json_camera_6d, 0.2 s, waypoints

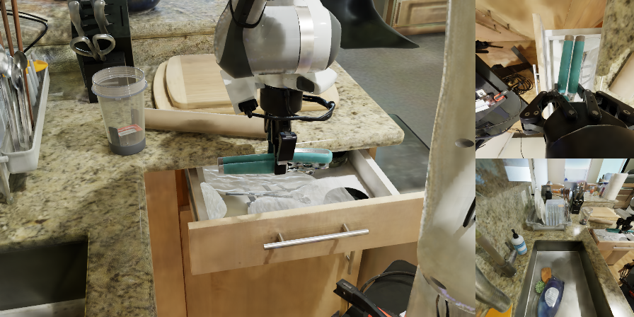R 73 6 967, -2 84 54, -17 -54 82, 51. Camera 555, 0 -84 -54
{"arm": {"position": [0.073, 0.006, 0.967], "rotation": [-0.985, 0.076, -0.158, -0.174, -0.538, 0.825], "gripper": 0.051}}

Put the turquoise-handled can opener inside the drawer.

{"arm": {"position": [0.073, 0.063, 1.011], "rotation": [-0.979, 0.108, -0.172, -0.203, -0.532, 0.822], "gripper": 0.011}}
